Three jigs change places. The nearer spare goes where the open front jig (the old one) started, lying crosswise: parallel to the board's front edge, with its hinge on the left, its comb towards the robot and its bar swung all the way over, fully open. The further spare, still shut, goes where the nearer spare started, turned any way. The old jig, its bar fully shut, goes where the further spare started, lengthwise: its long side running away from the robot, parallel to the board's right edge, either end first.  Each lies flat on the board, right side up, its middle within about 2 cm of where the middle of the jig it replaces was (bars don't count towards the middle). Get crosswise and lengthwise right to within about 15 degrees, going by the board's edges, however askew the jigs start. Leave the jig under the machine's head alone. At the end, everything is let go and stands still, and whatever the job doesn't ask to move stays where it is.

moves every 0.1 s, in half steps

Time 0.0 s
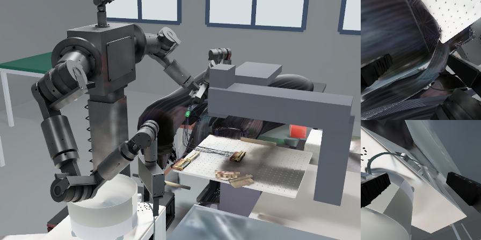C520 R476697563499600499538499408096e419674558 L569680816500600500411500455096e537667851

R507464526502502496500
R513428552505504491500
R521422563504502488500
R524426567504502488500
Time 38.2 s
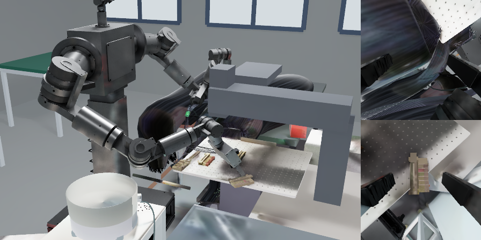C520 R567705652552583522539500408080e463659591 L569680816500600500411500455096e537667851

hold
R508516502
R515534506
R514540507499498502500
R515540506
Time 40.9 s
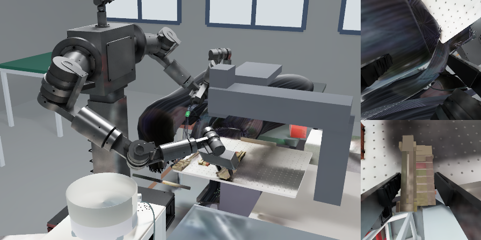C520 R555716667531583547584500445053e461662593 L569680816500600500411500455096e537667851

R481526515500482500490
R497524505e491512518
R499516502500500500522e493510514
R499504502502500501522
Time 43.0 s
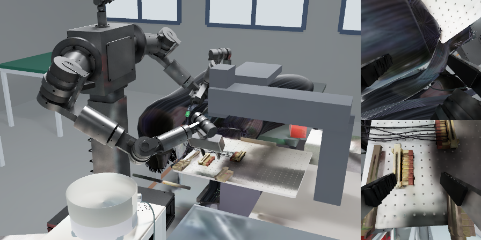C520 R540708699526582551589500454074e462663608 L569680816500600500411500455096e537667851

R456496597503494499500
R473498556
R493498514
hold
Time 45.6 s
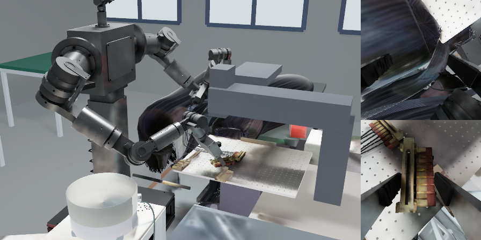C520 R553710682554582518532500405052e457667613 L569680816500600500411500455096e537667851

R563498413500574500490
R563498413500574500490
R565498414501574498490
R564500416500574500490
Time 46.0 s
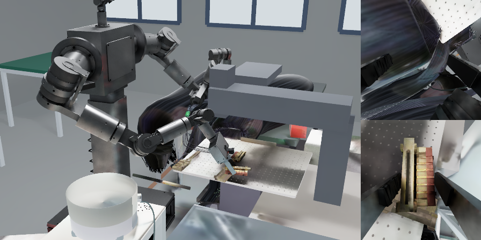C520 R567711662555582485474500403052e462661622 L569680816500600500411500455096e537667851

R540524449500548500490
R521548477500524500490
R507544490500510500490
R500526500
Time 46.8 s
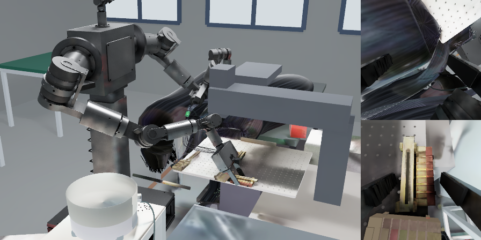C520 R572720657552582476458500409074e466655629 L569680816500600500411500455096e537667851

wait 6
R500470500
R499438502
R473432504
R445436505
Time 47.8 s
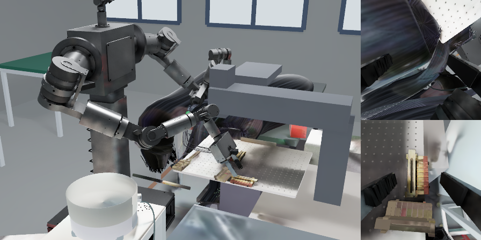C520 R567707657552582476458500409074e465657626 L569680816500600500411500455096e537667851

R427448505
R417454508
R414456509
R416456510
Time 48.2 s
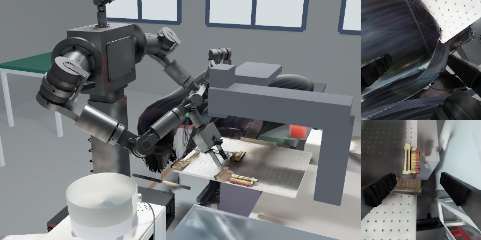C520 R548697659552582476458500409074e459664623 L569680816500600500411500455096e537667851

R452476506
R493496501
hold
hold
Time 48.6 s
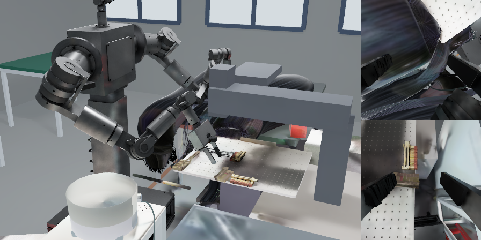C520 R545695660552582476458500409074e458665622 L569680816500600500411500455096e537667851

hold
hold
hold
hold
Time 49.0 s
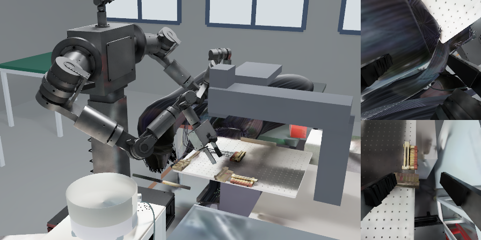C520 R545695660552582476458500409074e458665622 L569680816500600500411500455096e537667851

hold
hold
hold
hold
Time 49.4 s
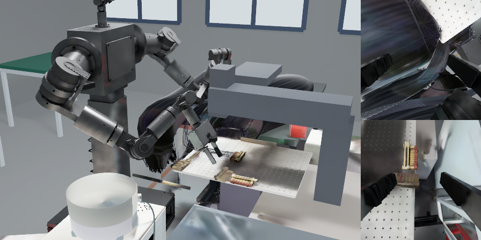C520 R545695660552582476458500409074e458665622 L569680816500600500411500455096e537667851

hold
hold
hold
hold
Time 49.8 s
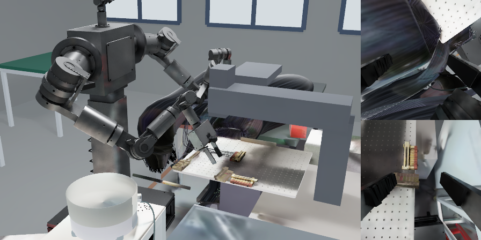C520 R545695660552582476458500409074e458665622 L569680816500600500411500455096e537667851

done
